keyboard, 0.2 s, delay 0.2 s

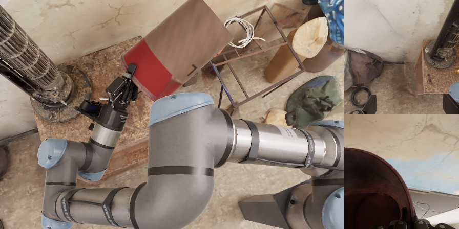R -107 830 351, 39 -33 86, -38 -91 -18, 7. L -479 539 26, -19 88 43, 93 1 38, 88. Camera 1050, 0 97 26, 100 0 0

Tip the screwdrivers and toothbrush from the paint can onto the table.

R> d38 s4 k7 e2 j8 x7
